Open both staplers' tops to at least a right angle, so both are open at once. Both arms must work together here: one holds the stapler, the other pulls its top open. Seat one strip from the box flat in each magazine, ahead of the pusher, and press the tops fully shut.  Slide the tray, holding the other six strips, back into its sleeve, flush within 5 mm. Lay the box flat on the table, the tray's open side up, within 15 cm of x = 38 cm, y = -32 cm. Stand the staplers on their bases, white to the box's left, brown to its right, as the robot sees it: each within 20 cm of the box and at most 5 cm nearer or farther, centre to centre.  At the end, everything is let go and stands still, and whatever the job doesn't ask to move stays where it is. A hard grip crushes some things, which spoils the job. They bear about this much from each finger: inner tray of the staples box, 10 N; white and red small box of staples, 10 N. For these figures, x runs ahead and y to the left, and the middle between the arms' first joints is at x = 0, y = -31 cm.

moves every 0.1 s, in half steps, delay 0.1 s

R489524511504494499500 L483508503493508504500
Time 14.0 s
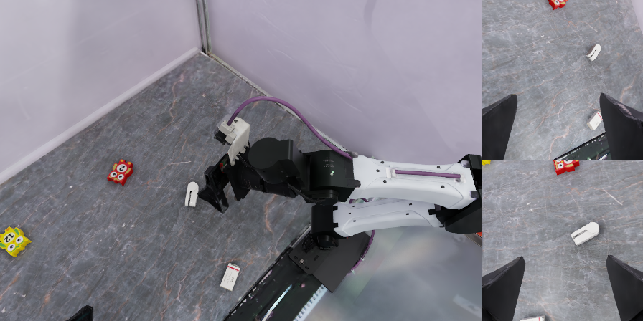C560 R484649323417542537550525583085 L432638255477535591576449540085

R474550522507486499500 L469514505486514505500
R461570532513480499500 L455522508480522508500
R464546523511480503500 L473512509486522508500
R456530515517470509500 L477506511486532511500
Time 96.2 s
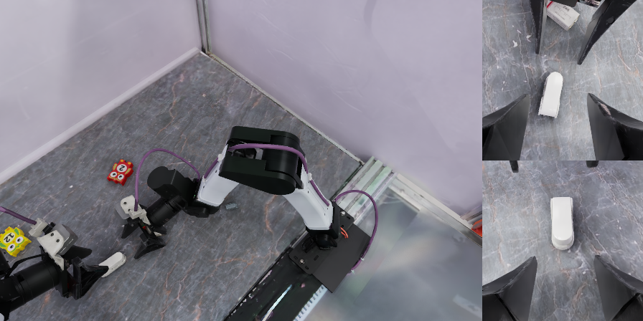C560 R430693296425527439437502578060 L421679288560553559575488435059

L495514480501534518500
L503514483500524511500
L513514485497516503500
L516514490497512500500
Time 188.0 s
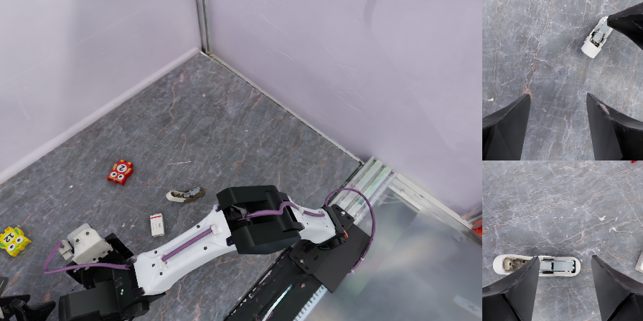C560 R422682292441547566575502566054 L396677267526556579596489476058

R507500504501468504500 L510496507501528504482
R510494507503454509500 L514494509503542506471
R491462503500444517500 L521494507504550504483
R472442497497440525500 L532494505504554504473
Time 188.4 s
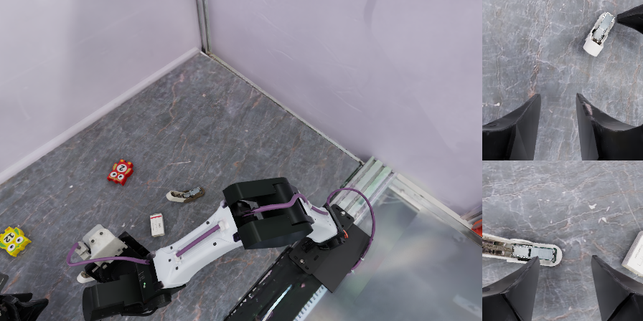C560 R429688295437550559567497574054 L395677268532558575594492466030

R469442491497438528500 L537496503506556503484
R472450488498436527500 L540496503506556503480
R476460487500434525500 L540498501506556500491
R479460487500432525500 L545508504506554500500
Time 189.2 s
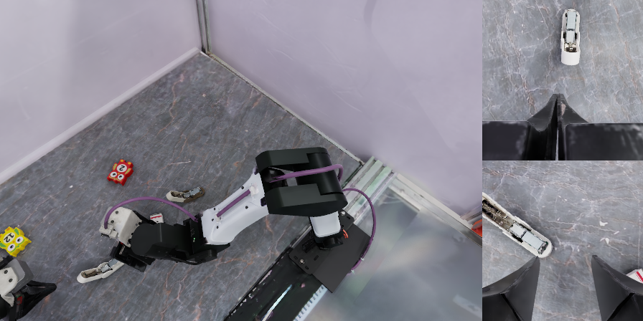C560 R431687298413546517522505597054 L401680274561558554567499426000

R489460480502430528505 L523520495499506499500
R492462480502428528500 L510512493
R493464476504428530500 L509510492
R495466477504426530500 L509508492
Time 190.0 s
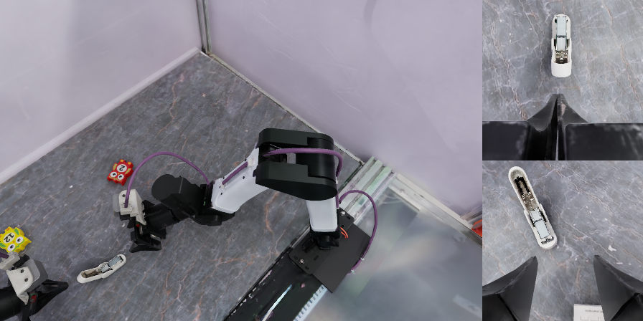C560 R432687300412536468469508595059 L405684275564558551563498423000

R502516476505430526500 L501500496
R495502477505442526500 L501500496
R489494474504456524500
R485490470504468521500
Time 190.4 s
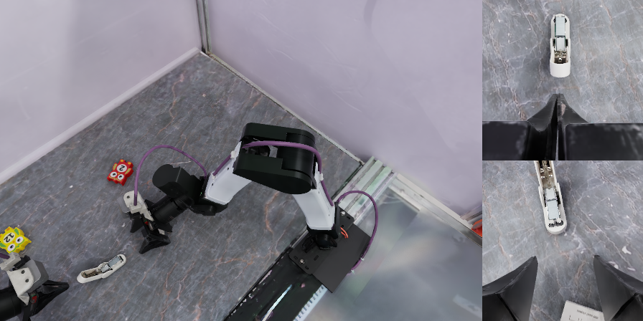C560 R434693300422533447447508584059 L405684275564558551563499422000

R482494473504476518500
R481500477504480516500
R481502480504482516500
R478500480503484517500
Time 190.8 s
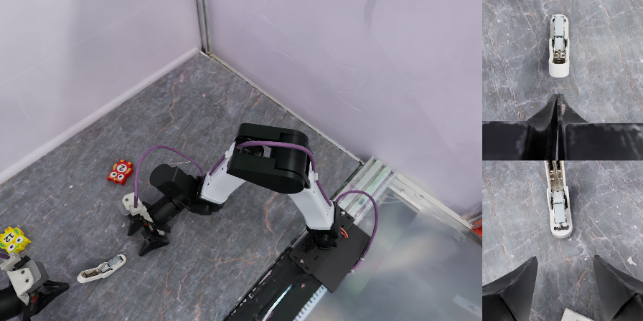C560 R433693298425531442441507581059 L405684275564558551563498422000

R481500480501484516500
R483496480503484514500
R486490483503486514500
R488486484503486514500
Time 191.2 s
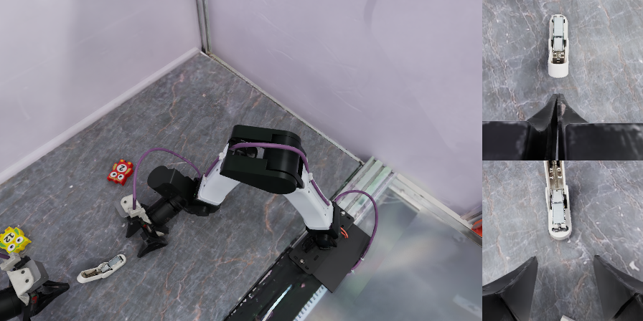C560 R432695298425531441440506579059 L406684275564558551563498422000

R490490484501488513500
R490490484501488513500
R490490484501488513500
R492492486503490511500
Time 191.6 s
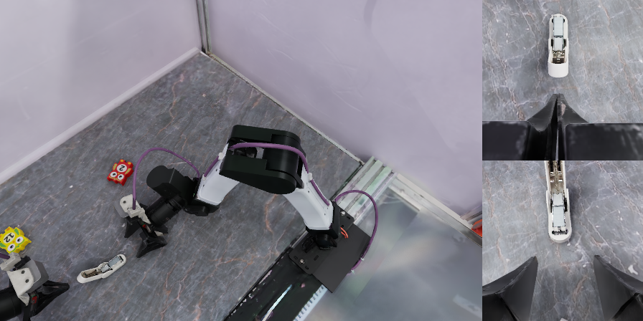C560 R431695297426530440438505579059 L406684274564558551563498422000

R495494489503492509500
R497496494503496506500
hold
hold
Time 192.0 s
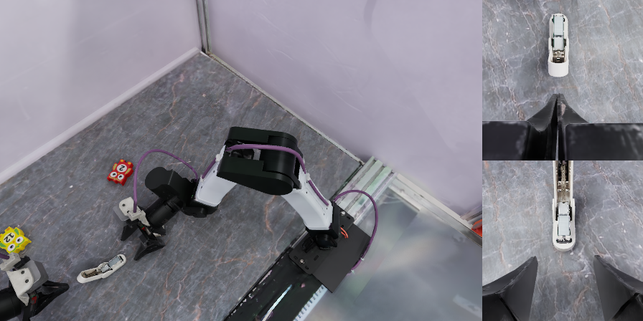C560 R430693295427527437435501576059 L405684274564558551563498423000

hold
R500502503
R500504503
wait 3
R490508493 L504502504
R482512487 L507506507
R479512484 L508506509
R479512484 L510508510
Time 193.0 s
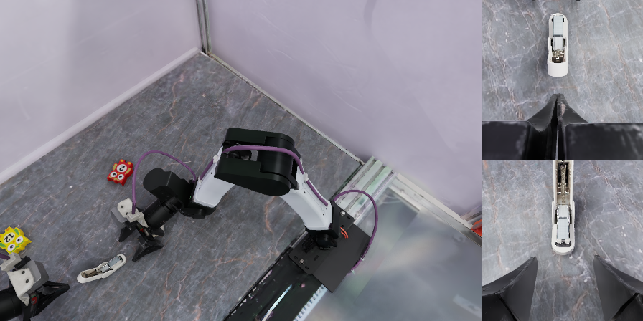C560 R429694294428527436434500575059 L406684274564558551563497423000

R482508490 L511506514
R480506494 L511506514
R486504497 L510504513
R485502496 L508500514
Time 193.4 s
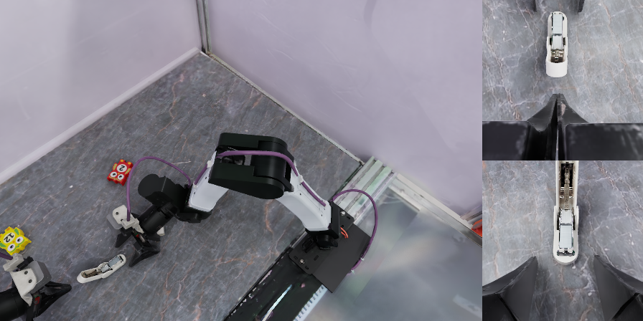C560 R426696292429527436433500574059 L406686274564558551564497423000

R483502494 L505498511
R482502493 L505496511
R483502494 L507496510
R489500497496504499500 L507496510
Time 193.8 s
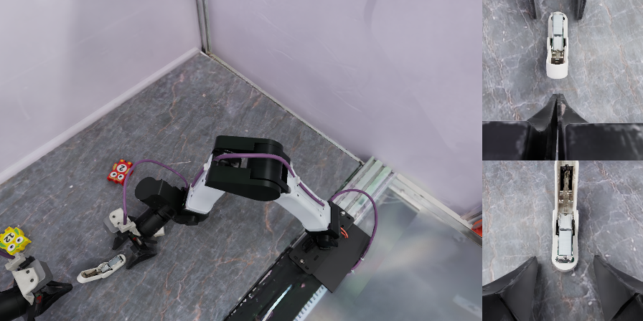C560 R425697290429528436433500574059 L406686275564558551564497423000

R491498503496506499500 L506496509
R494496503497506500500 L503494506
R494496503 L500494503
R496496504
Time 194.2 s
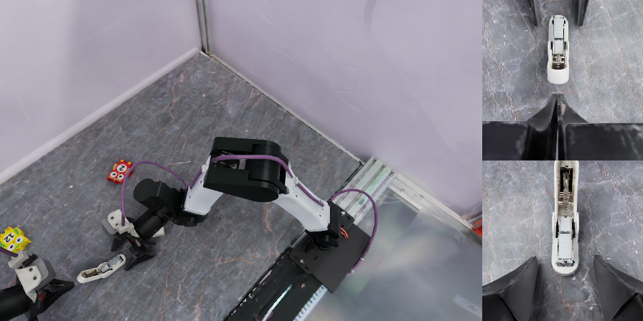C560 R424697290428527436433500574059 L407686276564558551564498423000

R497498503
hold
hold
hold
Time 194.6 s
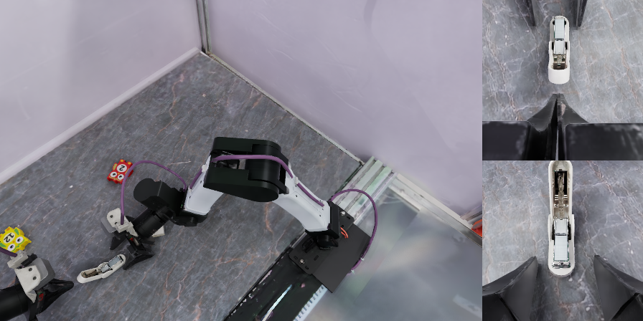C560 R423697290427527437435501576059 L407686276563558551564498423000

R503502497
R503502497
R504502499
R503502500
R503502500
R503502500
R503504500499498499460
R503502500499498499460
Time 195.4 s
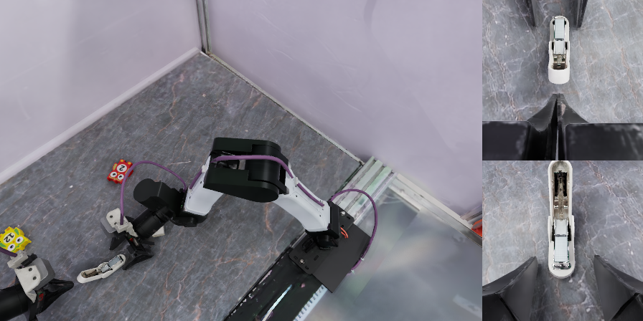C560 R423697290427527437435501576054 L407686276563558551564498423000

R503502500499498499464
R503502500499498499485
R503502500499498499486
R501502499500498500486
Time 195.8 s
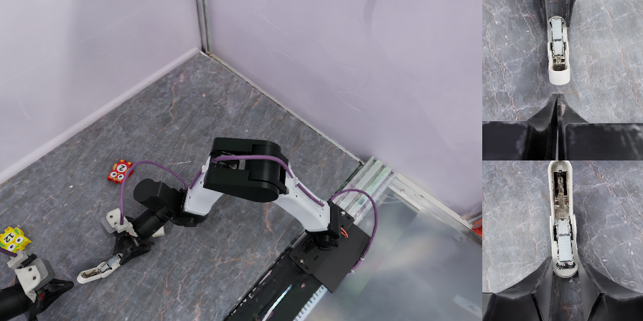C560 R423697290427527437435501576027 L407685276563558551564498423000

R503502497 L511498509
R503502497 L522496517
R503502497 L532494527
L532490533
L529488536
L526488536
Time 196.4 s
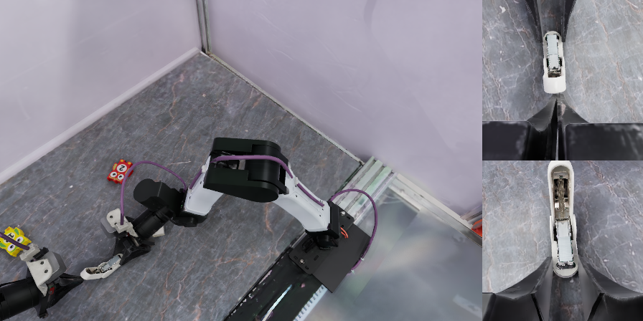C560 R423697290427526437435501576027 L412685279565558549562497422000

L526492536
L525494537
L525500537
L522504537504496501500
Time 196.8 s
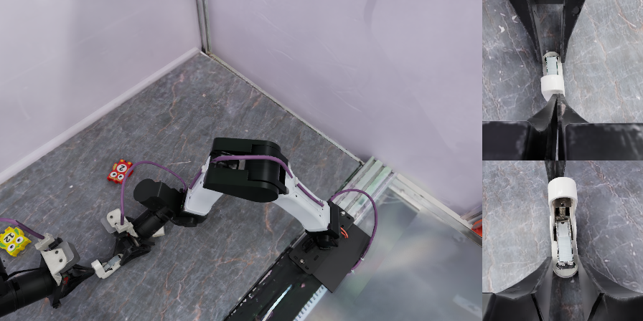C560 R423697290427526436434501575027 L418684283565558549562496422000

L518510536504496501500
L515514536504496501500
L512518533506496503500
L509524530506496503500
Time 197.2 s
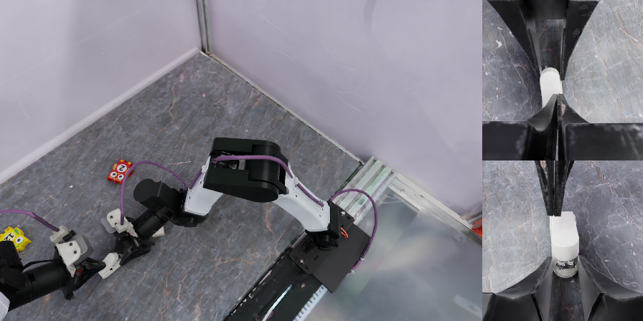C560 R423697290427526436434501575027 L423686287566558549562496422000

L505530526504496501500
L500532525504496504500
L495534521504496504500
L494538520504498504500
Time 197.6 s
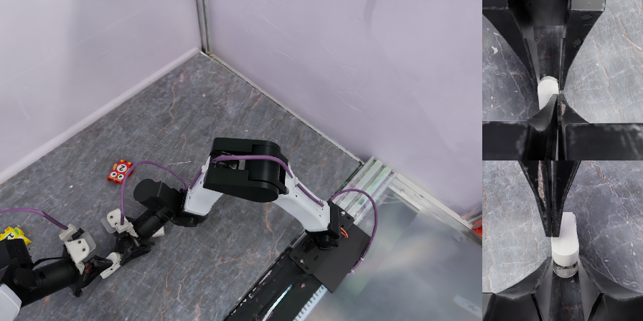C560 R423697290427526436434501575027 L425689288565557550563496422000

L493534515
L490528513
L491522508
L493518507
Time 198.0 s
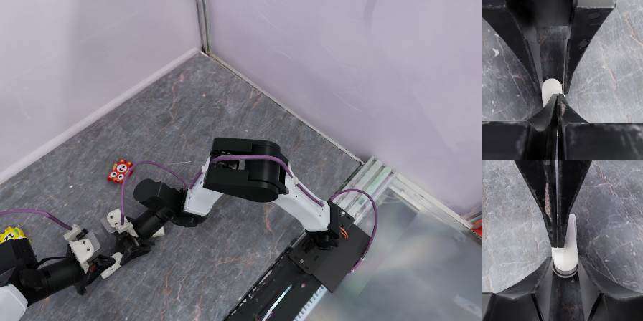C560 R423697290427526436434501575027 L425691290565557551563498422000

L493518507
L494518506
L491504503
L490490498
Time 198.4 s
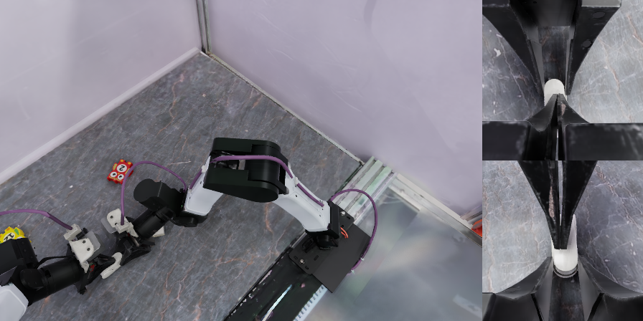C560 R423697290427526436434501575027 L425692290565556551563498423000

L489480497
L493480498
L489474500
L487470501
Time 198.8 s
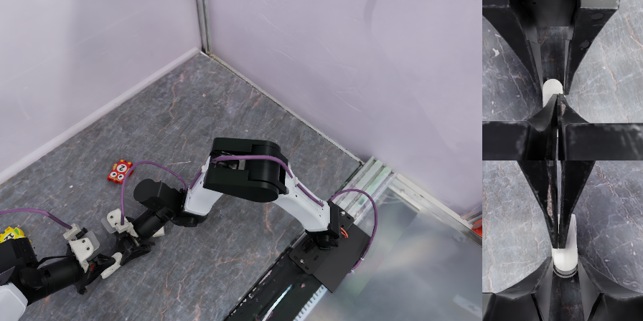C560 R423697290427526436434501575027 L425691290565556551563497423000

L486464500
L486462500
L484460498503500506500
L483458500504500507500
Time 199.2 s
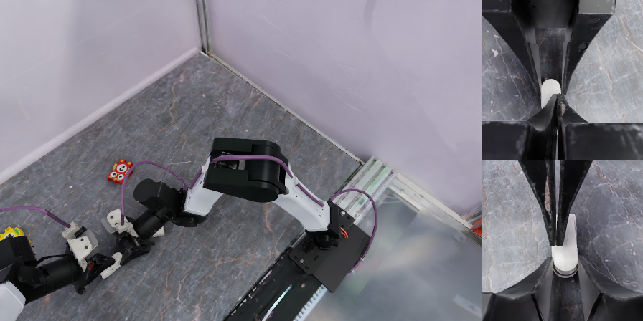C560 R423697290427526436434501575027 L426690290566557550563494423000

L482460501507500507500
L482464501507500507500
L482468501507498507500
L483468503507498507500
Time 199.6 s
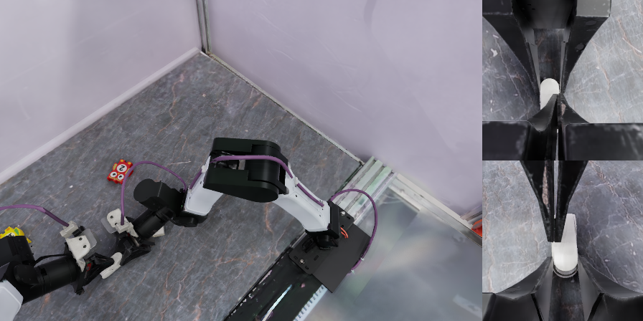C560 R423697290427526436434501575027 L426689289566557549563493422000

L483468505508498509500
L483468505508498509500
L484470504507500507500
L487480504504500507500
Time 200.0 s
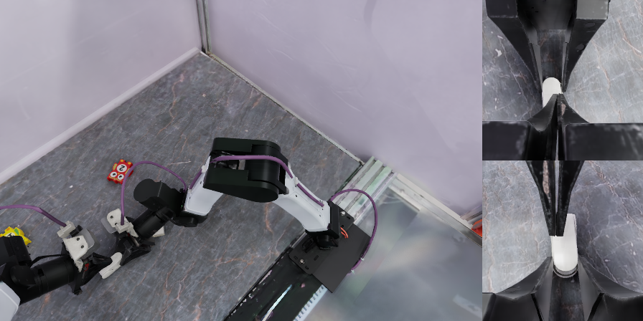C560 R423697290427526436434501575027 L425686289565557550563496423000

L494496500
L501506496
L501508496
L501508496
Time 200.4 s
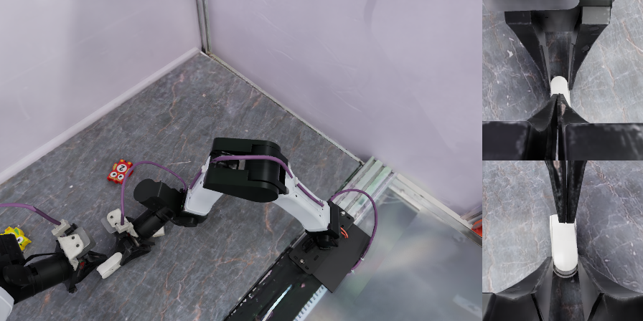C560 R423697290427526436434501575027 L423684290564557552563499423000

L503506497
L503506497
L503504497
L504504499
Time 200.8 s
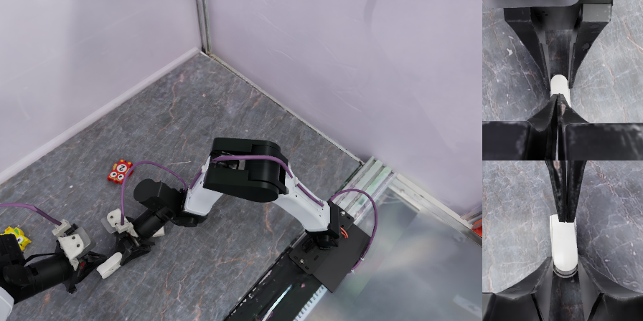C560 R423697290427526436434501575027 L423684290564558551563499423000

L504504499
L504504499
R500500500500500500529 L504504499
R500500500499500499529 L503504500
R500500500500500500525
R496496501
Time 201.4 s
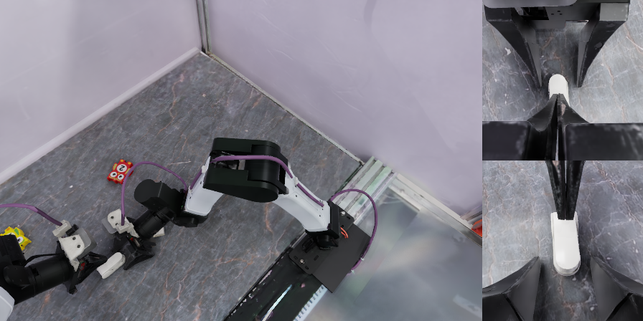C560 R424698290428527436434502575054 L423684290564558551563498423000

R496494501
R496494501
R496494501
R501472504503500497500
R508450509507500493500
R514430512511500489500
R518410513514500486500
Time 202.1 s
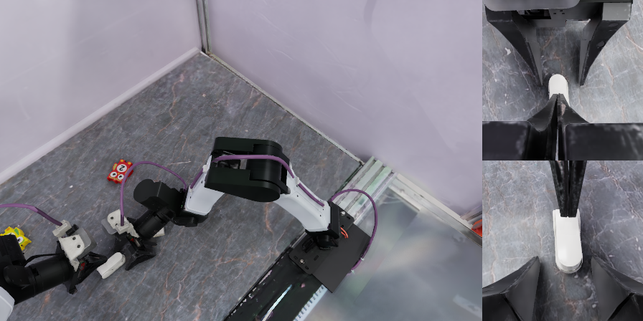C560 R425697290429530436434503575054 L423684290564558551563498423000

R522394526514502492500
R529396539513506493500
R528424537509506494500
R537438547506508497500
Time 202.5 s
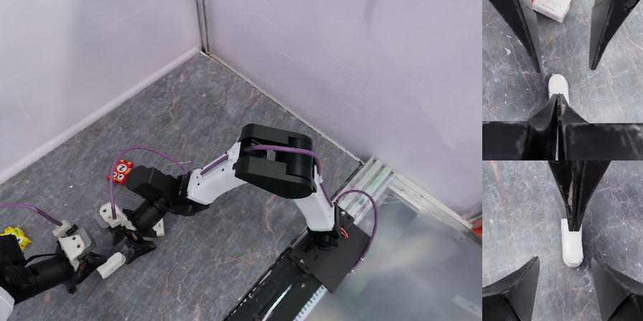C560 R429684292431536437433502574054 L423684290564558551563498423000

R546444550501510501500
R557436556500510503500
R567434558498508507500 L515490521499504499500
R568434556497506511500 L529478544499510499500
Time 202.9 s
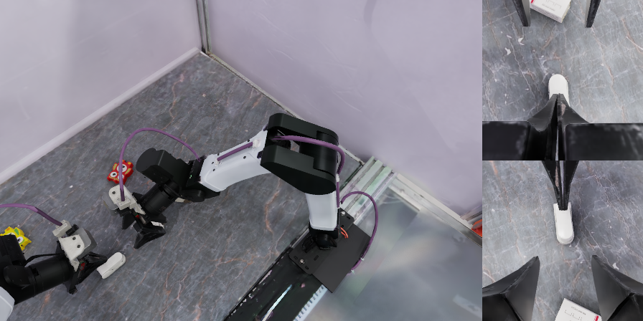C560 R435678300428538442438503578054 L423684290564558551563498423000

R574446554496504510500 L540466567499512501500
R556464532496500507500 L529468556500510503500
R556470532496500507500 L527472551497508503500
R560474534497500508500 L526478553494508503500
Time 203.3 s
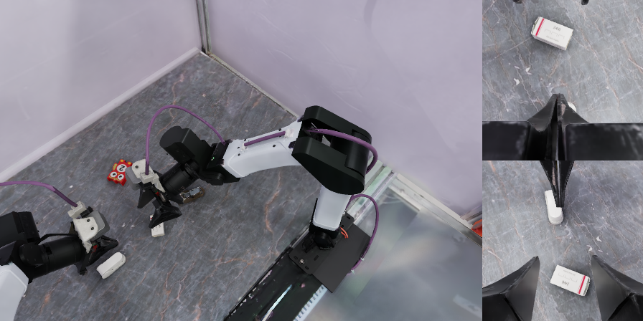C560 R444672309424535446442502582054 L430680298567558547557500418000

R576476544496502510500 L530478568494508503500
R556472538497500508500 L526484553496506501500
R555478533497498511505 L533488551496508501500
R557488531497498511505 L532492553493508501500
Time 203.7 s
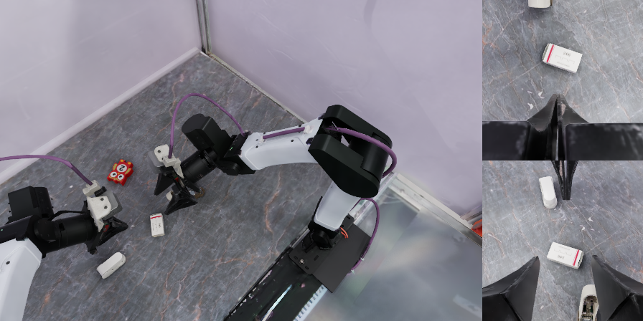C560 R452671318421532448446502584055 L435678307569559542552500415000

R573498541496500510500 L536492571494510503500
R557492533498500510500 L527496554496508504500
R552494531500498511500 L536504546494508503500
R553504526497496511500 L533510543494506503500
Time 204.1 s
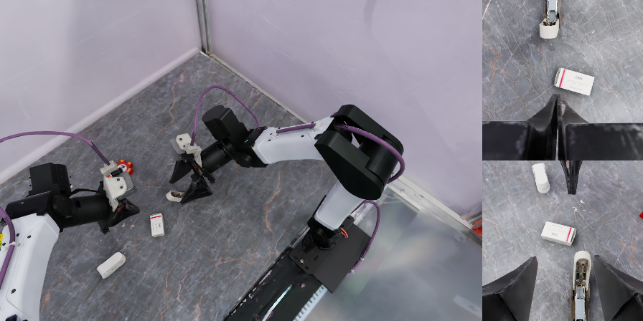C560 R461673325418530451450502586059 L441677317571560537547499412000

R567518535496498510500 L533514560497506503500
R555512528497500508500 L523514547
R549520522497498508500 L522518531
R548532518494494508500 L518520519
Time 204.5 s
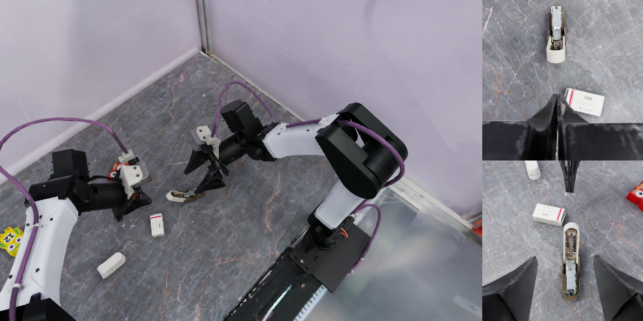C560 R468675333415527454453501588059 L446680324572561533543498410000

R556546526494496508500 L517522523
R546540522493498504500 L507522521
R542540512494496506500 L501520516
R534534503494494508500 L497514511
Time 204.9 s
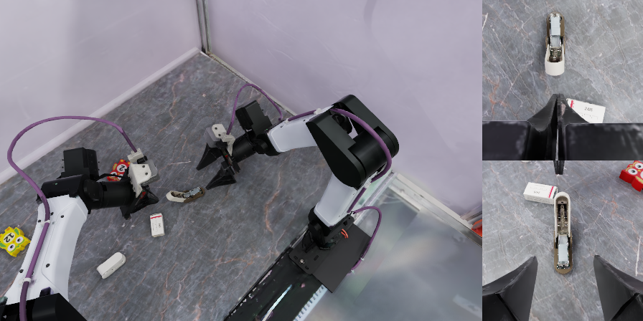C560 R475682339414525456455501589059 L449682325572561533543497410000

R534538506493494507500 L497508508
R532534510493496507500 L497508508
R525520509496496507500 L498508507
R514502503498496510500 L498508507
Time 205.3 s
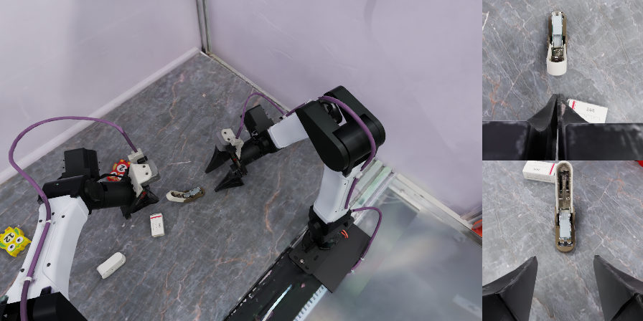C560 R480690341414524455454503589059 L449683326572561533544498410000

R501496496497496508500 L499506504
R493496490496496510500
R489500489494496508500
R489504486493496507500
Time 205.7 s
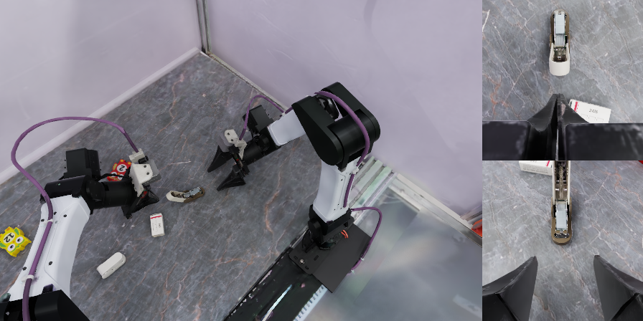C560 R480692343414524456454499589059 L449684326571561534544498410000

R488504484491498506500
R488502484491496506500
R489500486491498506500
R490496490493498504500
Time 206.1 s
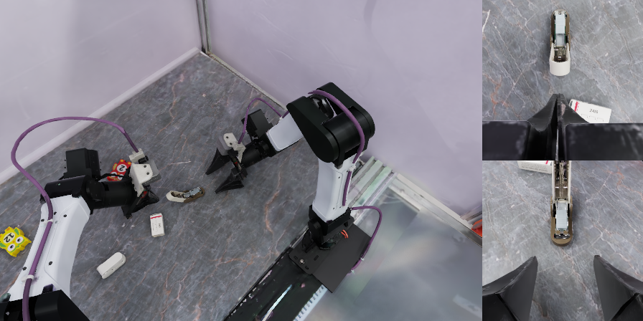C560 R479694342413523456454499589059 L449684326571561534544498410000

R496492490493498504500
R497490489491496503500
R500492489491496503500
R500492489490496501500
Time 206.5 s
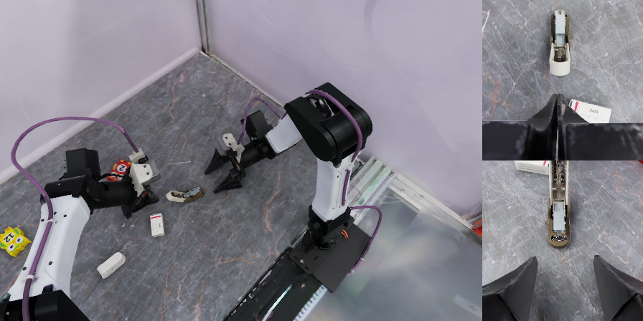C560 R478695342413522456455498589059 L449684326571561534544498410000

R500494489493496501500
R500494492493498501500
R500496492
R501498496
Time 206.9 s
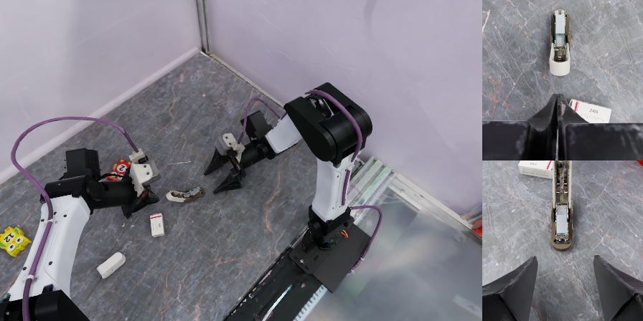C560 R478694341413520455454500589059 L449684326571561534544498410000

hold
hold
hold
hold
R489508494 L507502502
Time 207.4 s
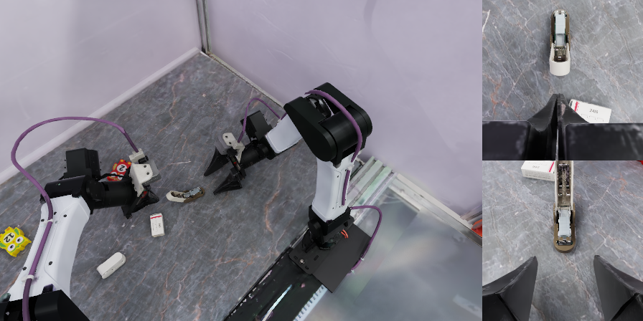C560 R478693340413520454453502588059 L449684326571561534544498410000

R478512491 L510504504
R475512491 L510506504
R472510500 L513508504
R473506509507506499500 L511512506
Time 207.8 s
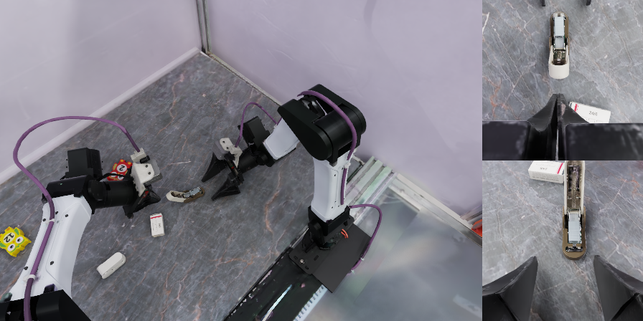C560 R476695337415518451451504587059 L450684327571561534544498410000

R474508511507506499500 L510514504
R481508512509508497500 L508510506
R483510514507508496500 L504510504
R483512514507510496500 L501508504
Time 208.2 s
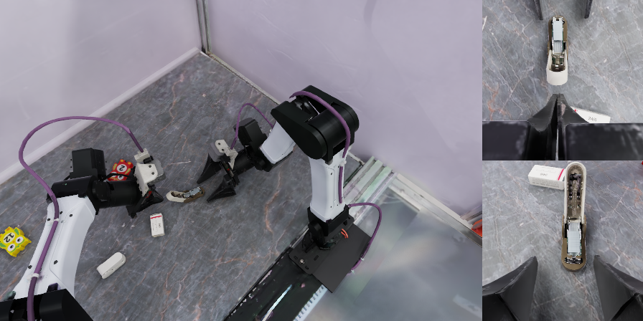C560 R473695335415517450450503587059 L451685327572561533544498410000

R479514512507508496500 L500508503
R480514511506510497500 L499508501
R486510514506510497500 L499508501
R490508518507510499500 L499508501
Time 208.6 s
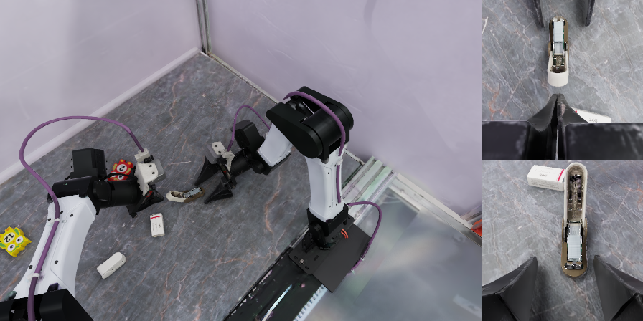C560 R472696334415518450450504586059 L451685327572561534544498410000

R493504521509510497500 L499506501
R493506518509508497500 L500506500
R493506518507508496500 L500504500
R494506517506508497500
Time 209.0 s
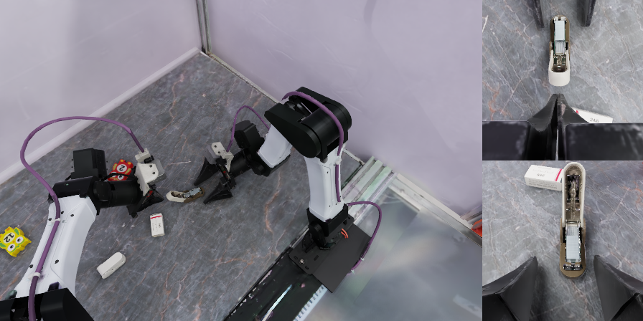C560 R471697335414518452451503587059 L451686327571561534544498410000

R496502513504506499500
R496500510
R497498506
R497498503
